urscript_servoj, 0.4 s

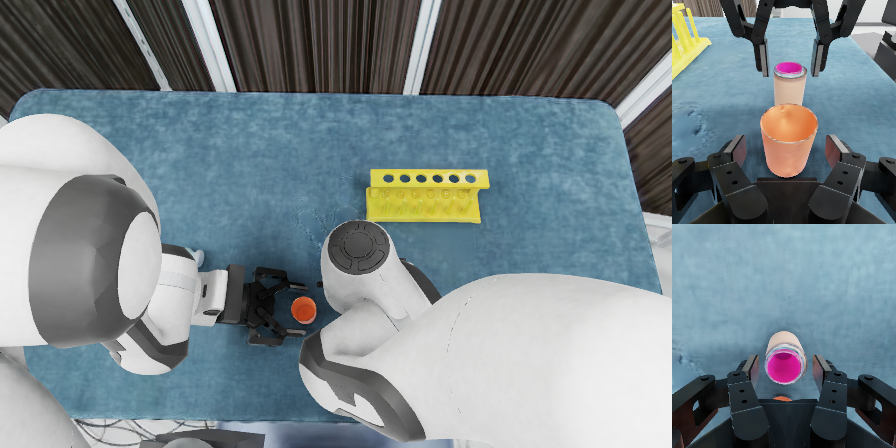R joints 24 4 15 -157 -2 161 81, 305 -2 67, -1 0 -100, -100 -9 0, 49. L joints -12 24 16 -156 -92 111 134, 302 93 29, 7 -89 -45, -100 -8 0, 71. Camera 137 -2 859, 38 5 -92, 10 -99 -1
servoj([0.4141, 0.0724, 0.2546, -2.7444, -0.0414, 2.8139, 1.4100]) # right
rq_move(109) # right
servoj([-0.2053, 0.4271, 0.2773, -2.7204, -1.5980, 1.9315, 2.3409]) # left
rq_move(42) # left

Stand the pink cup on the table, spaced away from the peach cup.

servoj([0.4130, 0.0618, 0.2587, -2.7455, -0.0273, 2.8044, 1.3985]) # right
servoj([-0.2057, 0.4209, 0.2777, -2.7285, -1.6043, 1.9329, 2.3426]) # left
rq_move(31) # left
